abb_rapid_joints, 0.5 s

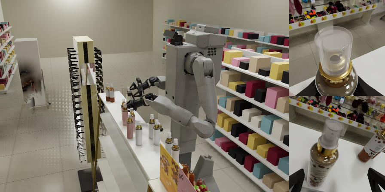R joints 41 -16 -4 148 3 -38 1, 369 -247 109, 93 2 -36, 13 -95 30, 89. L joints 5 31 -36 -127 42 42 -30, 511 25 91, 83 -38 -41, -42 -91 0, 41. Camera 959 1704 822, -32 -88 -34, -94 34 0
T_ROB_R: MoveAbsJ [41.3,-16.1,-4.1,147.7,3.1,-37.7,1.0], vmax, fine, tool0;
T_ROB_R: g_MoveTo 89.2;
T_ROB_L: MoveAbsJ [5.5,30.9,-35.7,-127.2,42.0,41.6,-30.1], vmax, fine, tool0;
T_ROB_L: g_MoveTo 40.5;

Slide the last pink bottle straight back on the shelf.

T_ROB_L: MoveAbsJ [8.8,32.2,-38.0,-124.2,43.4,38.6,-28.5], vmax, fine, tool0;
T_ROB_L: g_MoveTo 29.4;
